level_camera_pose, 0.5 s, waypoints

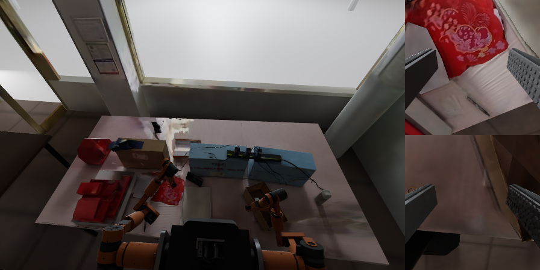R 330 1213 412, 1 99 17, 100 -1 1, 71. L -246 1215 597, -7 100 7, 73 10 -67, 72. Camera 1419, 0 75 66, 100 1 0
R582803353501599517600499501071 L438804399493600507573510433072

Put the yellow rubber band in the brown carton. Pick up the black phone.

R557810348500600510600499509071 L459810405491598517525519405072
